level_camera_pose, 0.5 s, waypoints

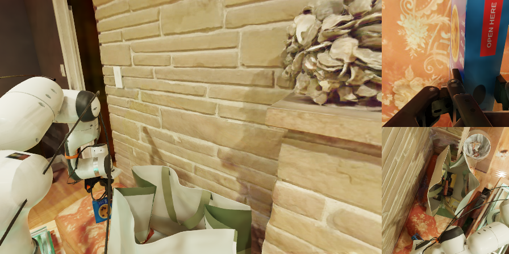R -463 738 880, 3 100 2, -48 0 88, 32. Camera 923, 0 32 95, 100 0 0
R384685470503600502452500588032

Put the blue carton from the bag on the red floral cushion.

R385684470503600502452500588033
